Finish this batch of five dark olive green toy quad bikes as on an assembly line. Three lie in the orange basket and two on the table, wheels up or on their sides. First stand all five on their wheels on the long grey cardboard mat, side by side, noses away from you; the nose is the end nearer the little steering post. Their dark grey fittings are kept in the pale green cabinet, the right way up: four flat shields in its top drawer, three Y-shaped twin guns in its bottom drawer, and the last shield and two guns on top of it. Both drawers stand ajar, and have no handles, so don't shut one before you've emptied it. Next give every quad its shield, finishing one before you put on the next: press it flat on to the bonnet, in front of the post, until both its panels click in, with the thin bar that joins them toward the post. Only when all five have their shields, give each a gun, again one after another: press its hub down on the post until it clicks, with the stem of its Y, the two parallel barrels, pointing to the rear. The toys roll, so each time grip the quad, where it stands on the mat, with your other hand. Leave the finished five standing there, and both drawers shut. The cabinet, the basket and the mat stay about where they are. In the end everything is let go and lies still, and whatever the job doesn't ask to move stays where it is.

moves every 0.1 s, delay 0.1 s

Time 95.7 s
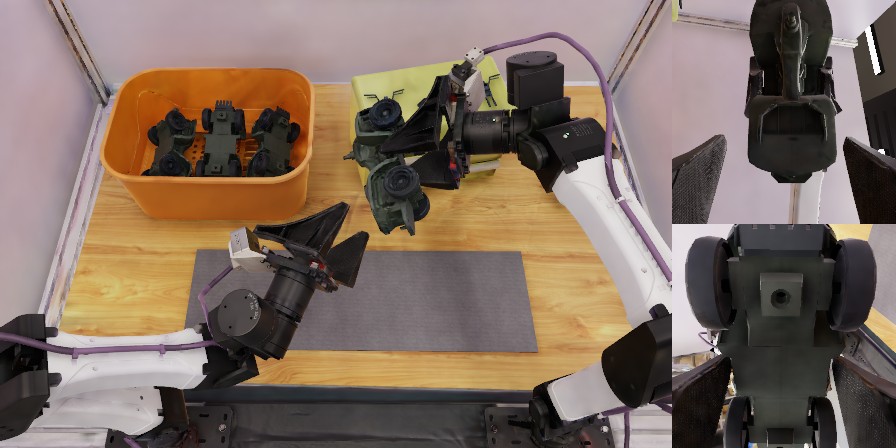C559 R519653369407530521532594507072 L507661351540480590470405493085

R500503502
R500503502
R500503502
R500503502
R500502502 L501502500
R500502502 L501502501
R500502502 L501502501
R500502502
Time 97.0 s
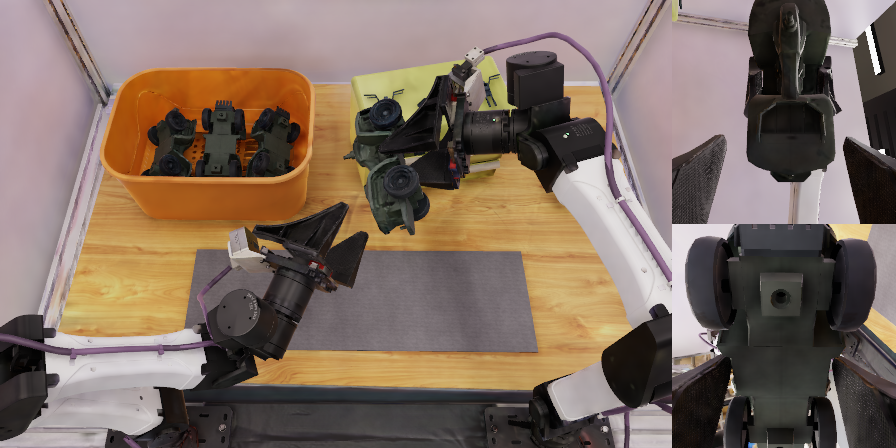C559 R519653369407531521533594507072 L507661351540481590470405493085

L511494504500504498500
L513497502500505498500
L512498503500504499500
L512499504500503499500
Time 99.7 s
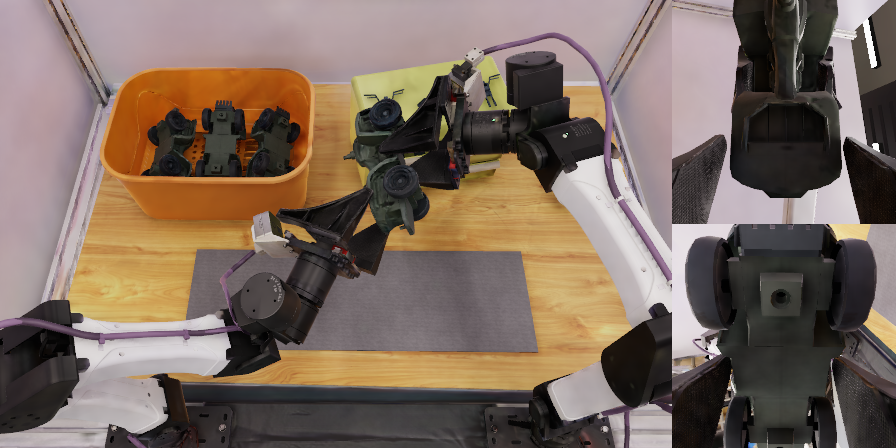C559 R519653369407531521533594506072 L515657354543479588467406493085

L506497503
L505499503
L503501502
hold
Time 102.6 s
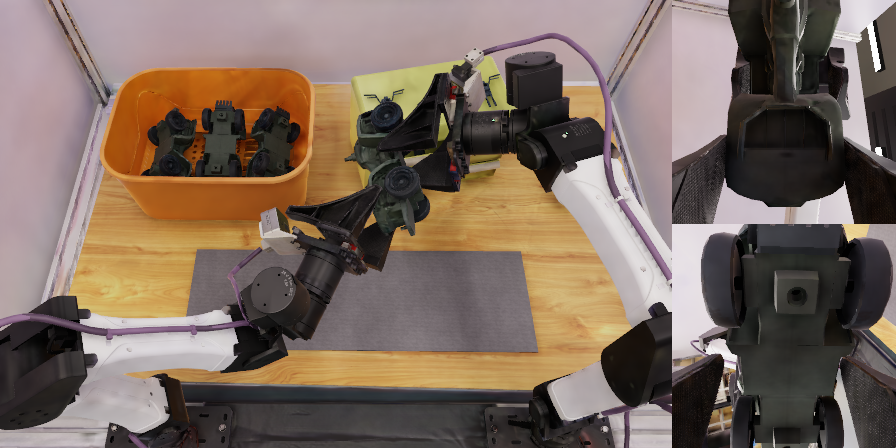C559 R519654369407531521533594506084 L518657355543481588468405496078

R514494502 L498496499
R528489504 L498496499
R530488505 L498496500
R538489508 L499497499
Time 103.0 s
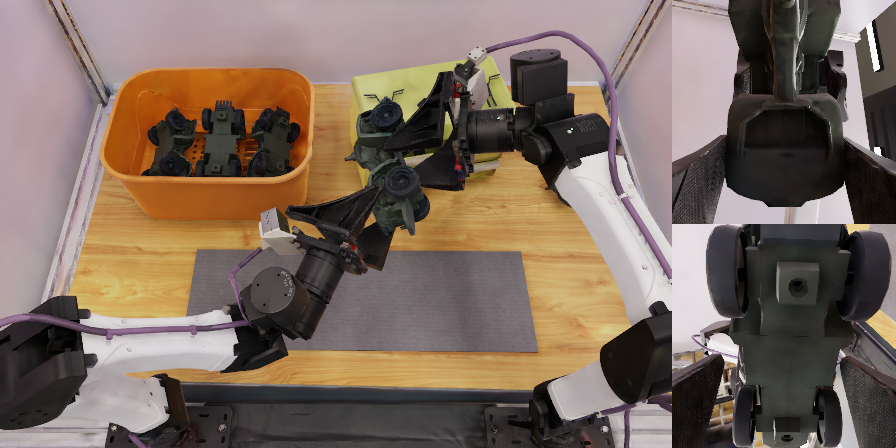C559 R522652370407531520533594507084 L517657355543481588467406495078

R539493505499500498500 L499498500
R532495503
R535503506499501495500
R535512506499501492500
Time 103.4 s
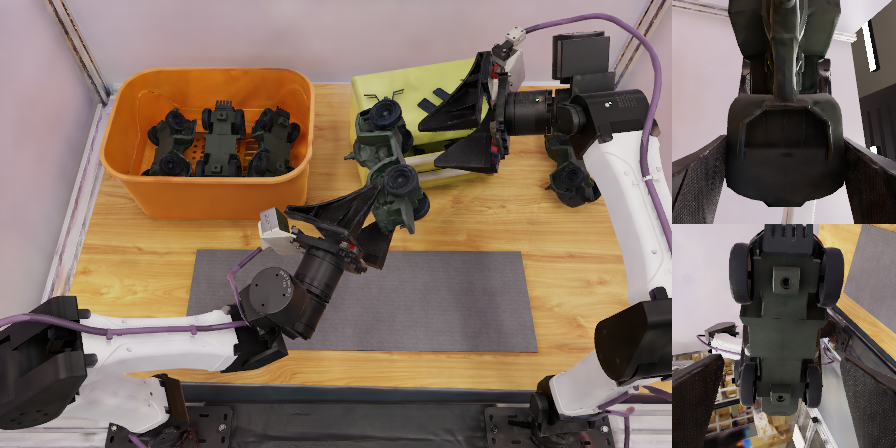C559 R535648374408532523534594508084 L517656355543480588466406495078

R533513507499501492500
R535519511499502489500 L496506499500500506490
R535525512499503487500 L492512497499500512490
R536527514500504485500 L489518496499500517490
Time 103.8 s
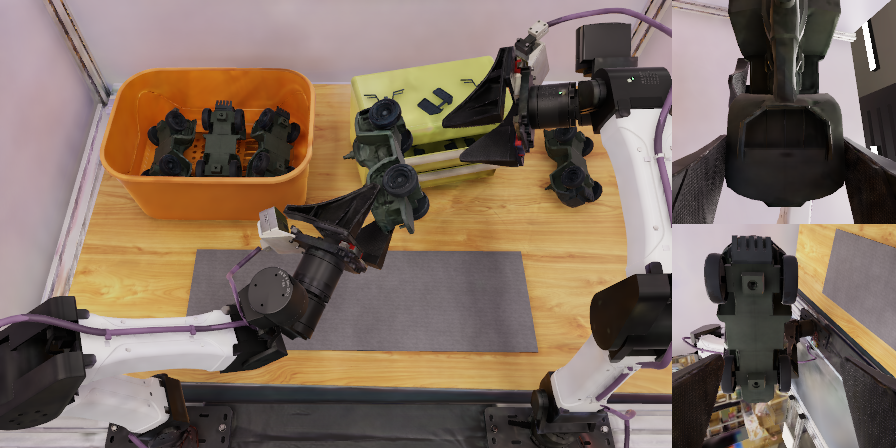C559 R543652378411538524541591509084 L516655355543479588467406494078

R540531516500505483500 L489527497498500522490
R542533518500506482500 L492539498496500526490
R542533519500506481500 L495548498495501529490
R542533519500506480500 L496551497495502530490
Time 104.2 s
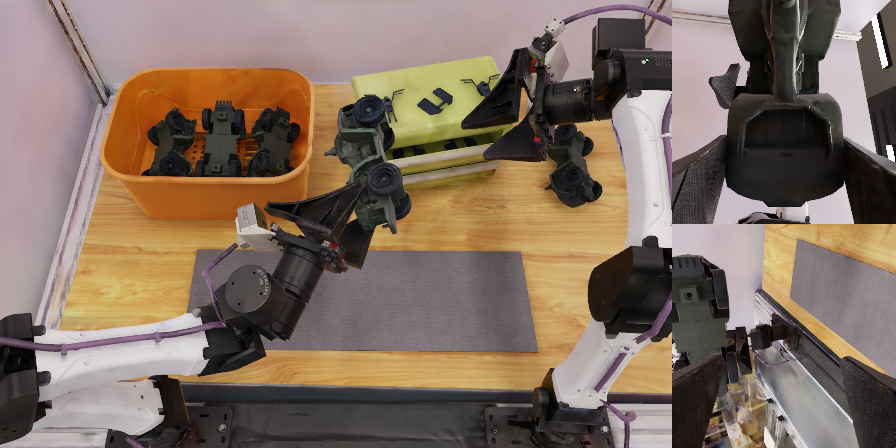C559 R553660385418549528553584508084 L510654354543484589478403493078

R542532519500505480500 L495550497495502530490
R543532519500506480500 L494549497495502530490
R544532519499506480500 L493548497495502529490
R545533520499506480500 L492547497495502529490
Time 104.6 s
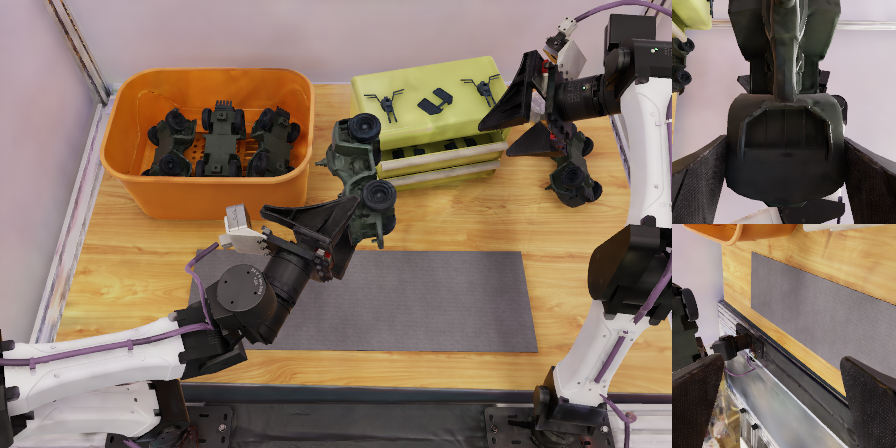C559 R563668391427561532566575508084 L507661352546495589498400495078

R545531520499506480500 L490545497495502529490
R545532520499506480500 L490544497495501528490
R546532519499507480500 L489541497495501528490
R547531520499507480500 L488537497495501526490
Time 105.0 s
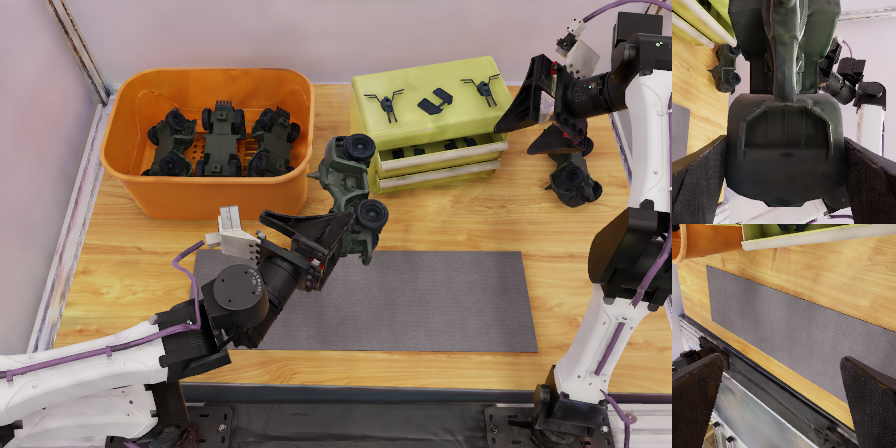C559 R573677398439571534577563506084 L503670351546507588520402498078

R548530522500507480500 L487533497496501526490
R549529525502506480500 L486528497497501525490
R549529525502506480500 L485526498497500524490
R549529525502506479500 L485527498497500524490
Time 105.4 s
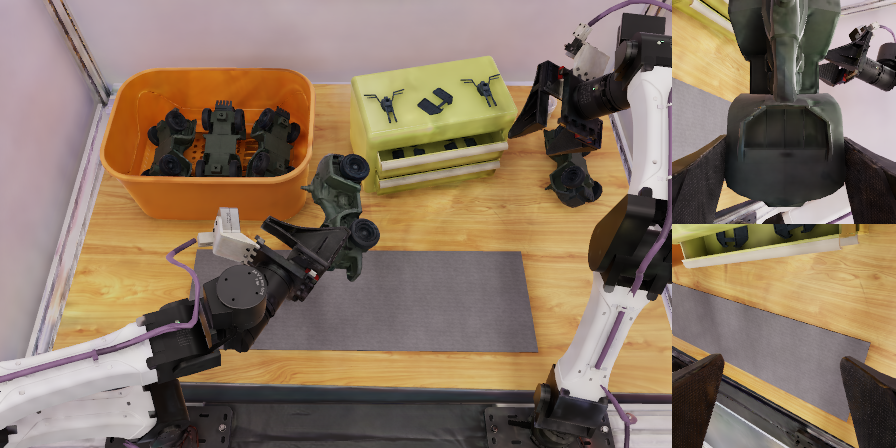C559 R583686404451580536586551503084 L500676350546519587539408499078

R550528526502507479500 L483528499497499524490
R550527526502507479500 L482527499497499524490
R551527526502507479500 L481526499497499524490
R553527526502507479500 L480525500497499524490
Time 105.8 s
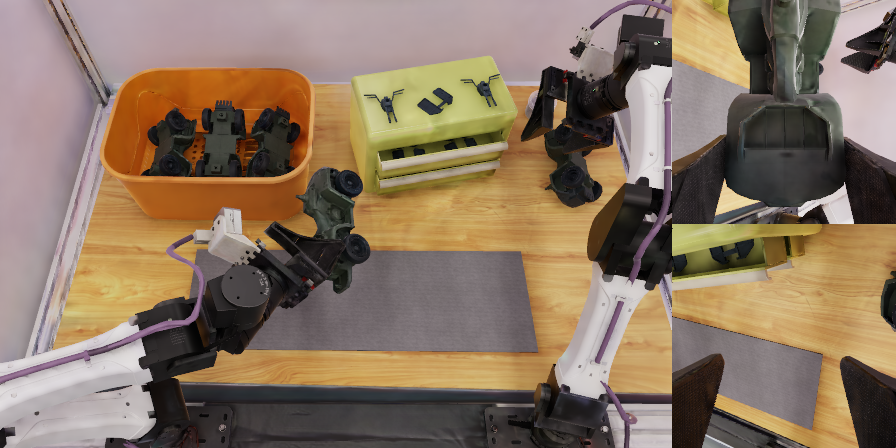C559 R593695411465586537593537501084 L496683349542529586556417500078

R553527526502507479500 L480524500497498524490
R553527525502507479500 L479525500498498524490
R553526525503507478500 L479525500498498525490
R553525524503507479500 L478526501498498525490
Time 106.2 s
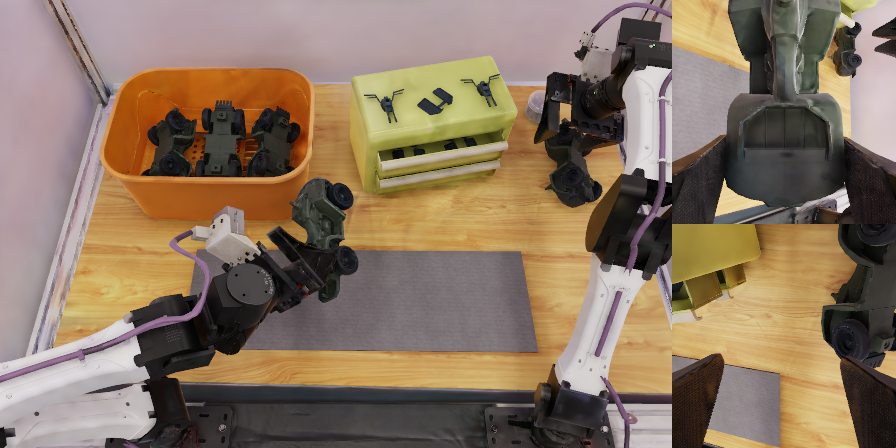C559 R603704417479590538597523498084 L492688348538538584570428501078

R551527524503507480500 L477527502498497526490
R549531523503507481500 L476527502499497527490
R545530520502507482500 L476526503499496526490
R536520513502506486500 L473528503499496529490
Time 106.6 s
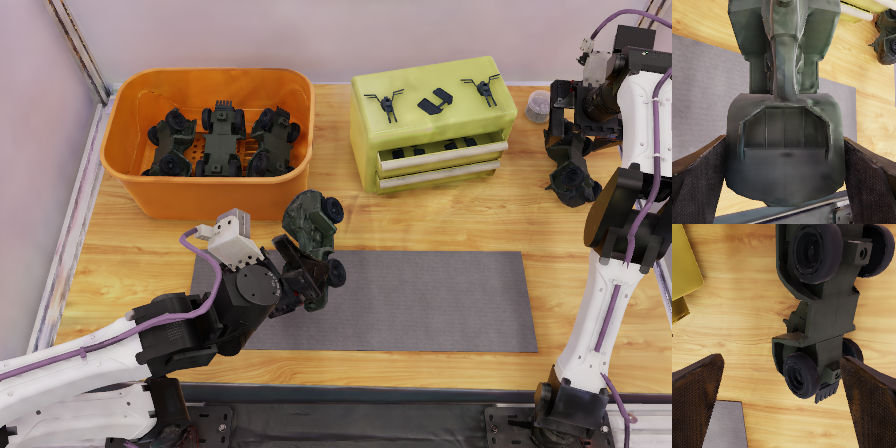C559 R613713424493591541600509497084 L488694347531546583582443501078

R527513506501505490500 L470529503499497531490
R521508501500505493500 L468531503499497534490
R518505499500505495500 L466532502500497535490
R517504498499505495500 L464532503500497536490
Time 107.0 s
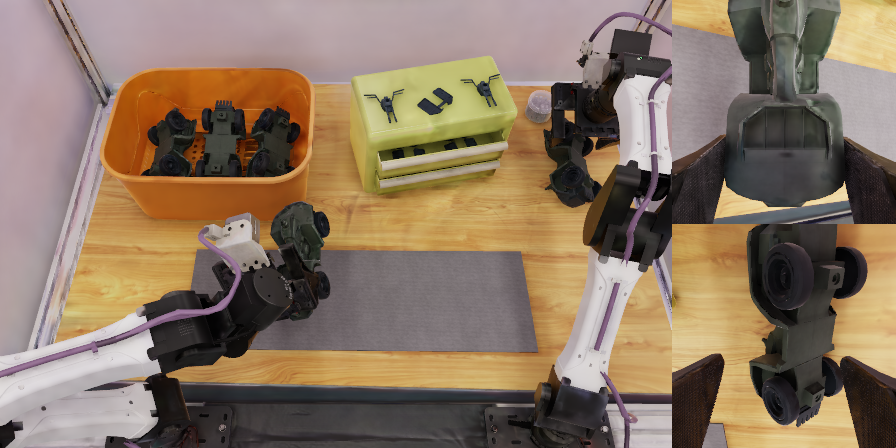C559 R615715426497591542600505496084 L482701346520554581593464501078

R517504498499504496500 L465530503501497534490
R515504497499504496500 L469523504501497529490
R510504498499503498500 L473523503502497523490
R505503499 L476523503502496519490
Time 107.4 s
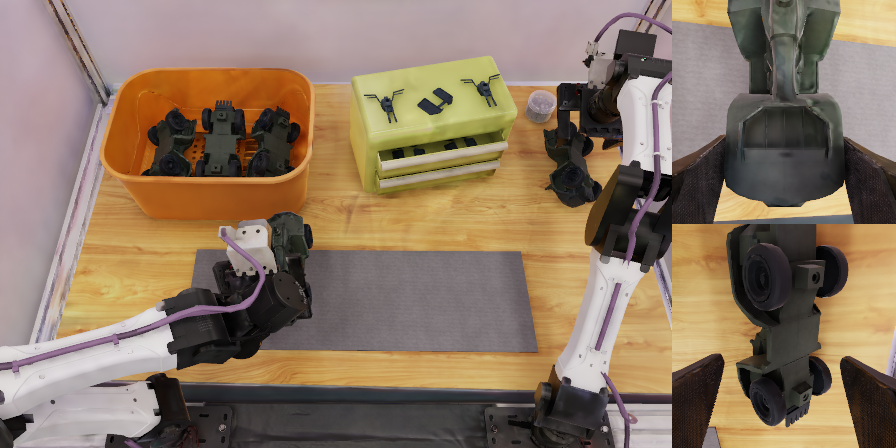C559 R619716425502591542600501493084 L478707347510558581599483500078

L478524502502496517490
R497500501 L479525502502496516490
R497500501 L481522503502496515490
R497499501 L482519503503497513490
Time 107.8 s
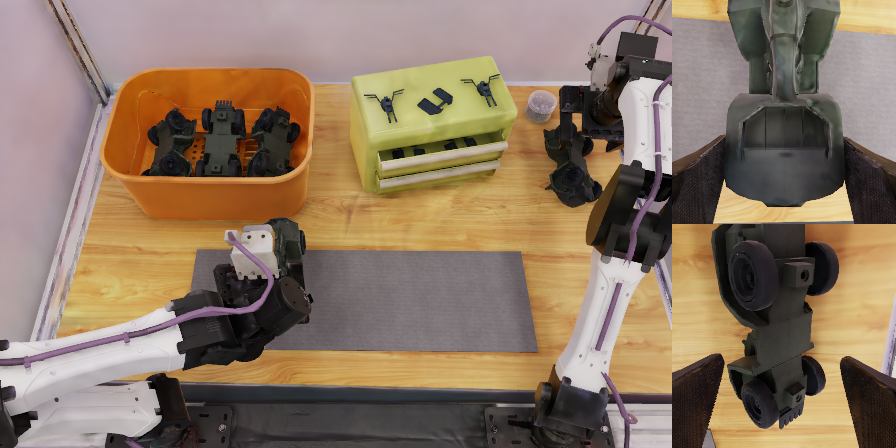C559 R620716425503591541600501492084 L475711346506559580600490500078

R498498501 L483518503503497512490
R499498501 L482519503503497512490
R499498501 L483517503503496512490
R499497501 L484513503503496511490
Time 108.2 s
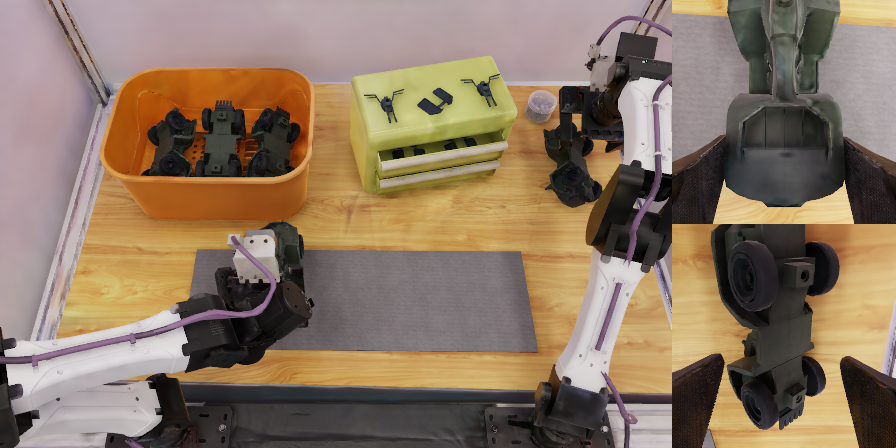C559 R620717425503591541600501492084 L475714346505559580600492500078

R499497500 L484511503503496511490
R499497499 L484510503503496510490
R499499498 L484509503503496510490
R499499498 L484510502502496510490
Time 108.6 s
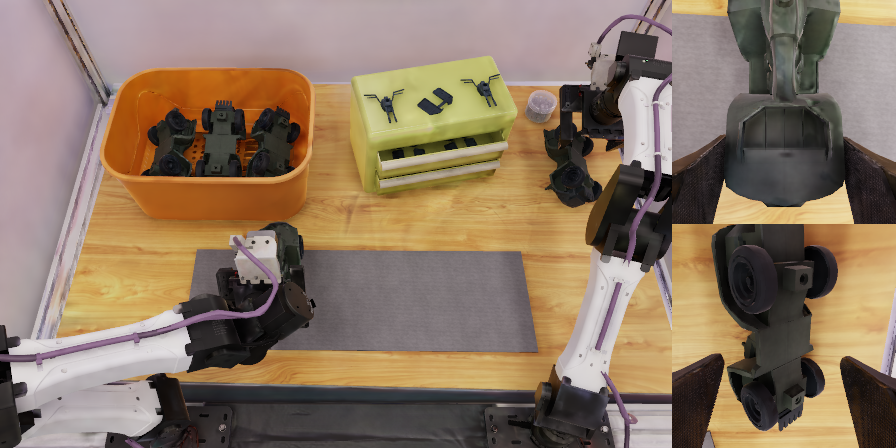C559 R620716426503591542600500492084 L475715347504559581600494500078

R499499498 L485509502502497510490
L488505501502498507490
L491502500501498505490
L494500500501499503490
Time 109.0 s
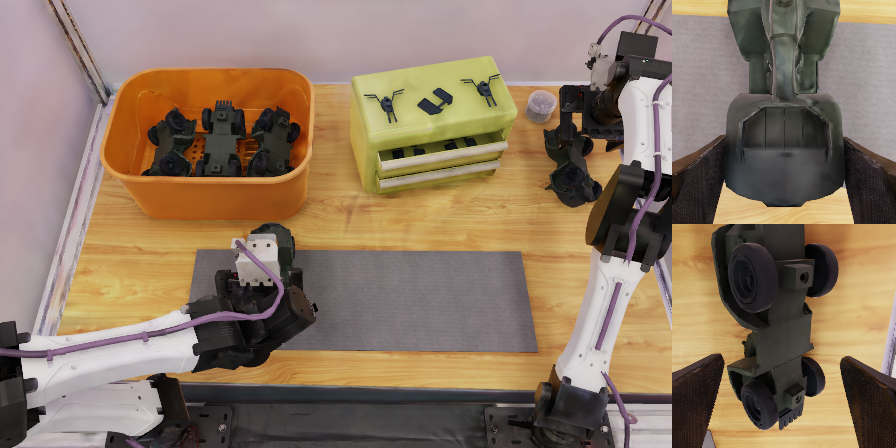C559 R620716425503591541600501492084 L471717347497558582600501503078

L497499499
hold
hold
hold
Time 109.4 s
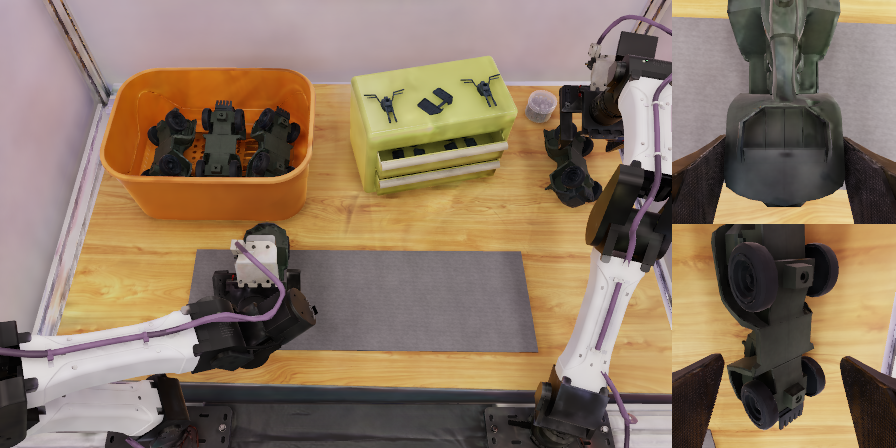C559 R620716425503591541600501492084 L470717347496557582600503503078

L502499500
L502499500
L502499500
L502499500
L502499500
L502499500
R498511499 L503509500
R497523498498500500500 L503518500
R497533499497500500500 L503528500
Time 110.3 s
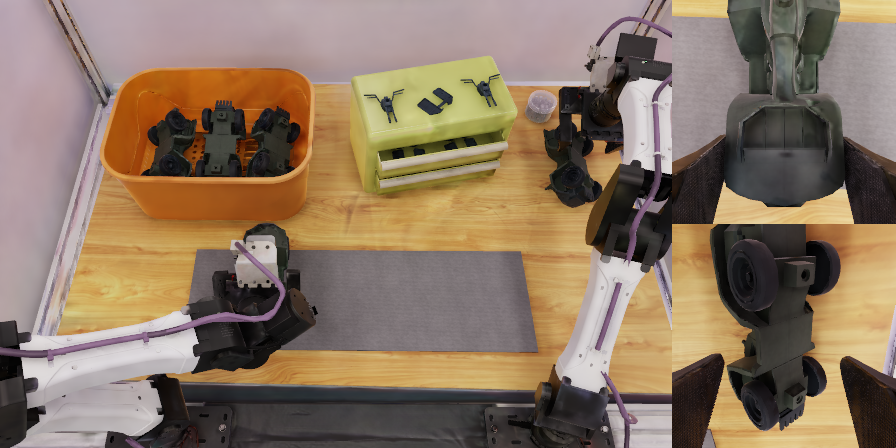C559 R619721423502593537600502492084 L471718347496557582600503503078

R499531506499500499500 L502535500
R500533511500500499500 L503524501
R500540511498500499500 L506512502501501497490
R500537510 L507502502501501496490
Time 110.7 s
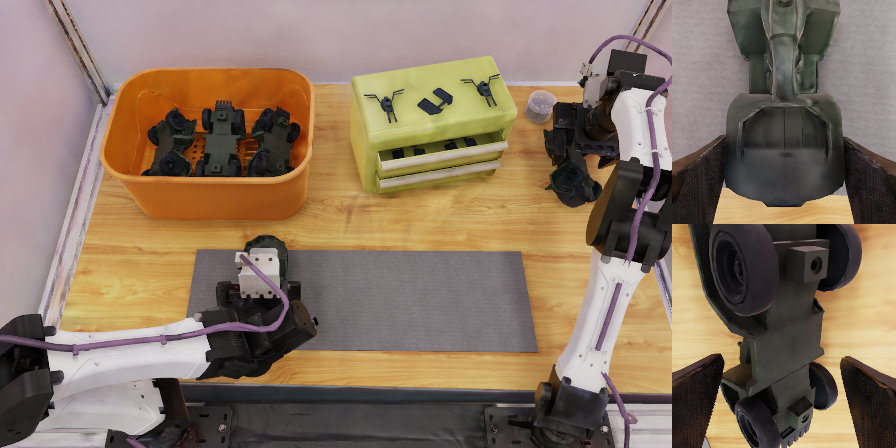C559 R619726423501593536600502491084 L469726347494558581600505503078

R499532507497499499500 L505502501500501497490
R498522505 L502504500
R498513506 L501504500
R498511506 L500504499
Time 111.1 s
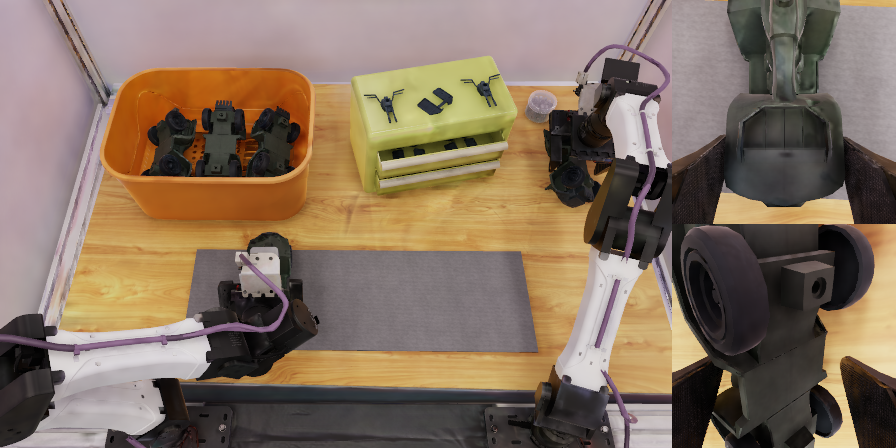C559 R620732423501594534600502491084 L471726347496557582600502503078

R497511505 L501502499
R497511504 L501502499499501500514
R498511502 L501501499499501500507
R500508500 L500501499499501500506
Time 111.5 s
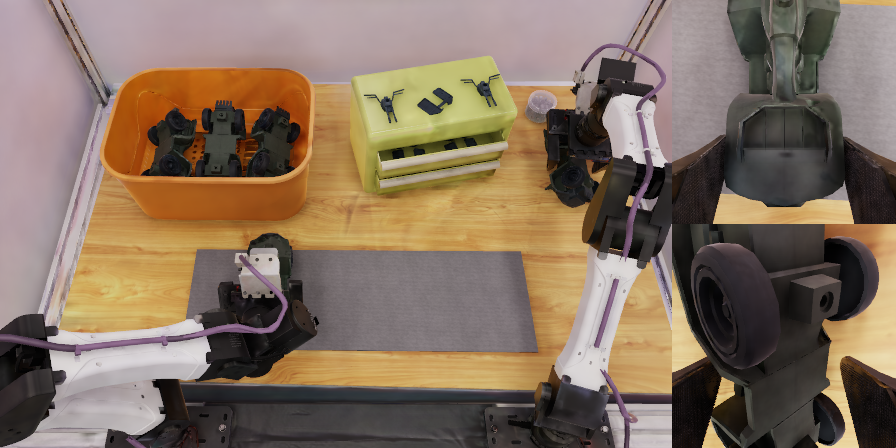C559 R619734425502594534600501492084 L471726347497557582600501503083

R501504499 L499502499
L499502498
R502498500 L499502498
R501498499500500500460 L499501498
